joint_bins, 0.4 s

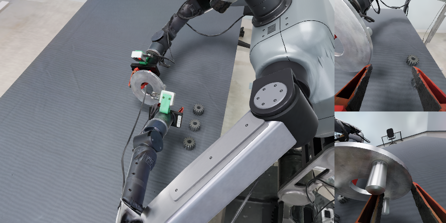R joints 7 136 -79 84 -22 -105, 409 -56 123, 12 98 -14, 96 -15 -25, 44. L joints -2 135 -55 9 19 33, 269 5 104, -6 -92 -38, -100 6 1, 64. Camera 122 614 829, 17 -62 -77, -97 -26 0

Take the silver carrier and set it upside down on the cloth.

128 127 128 136 128 116 55 123 131 110 22 126 231 197
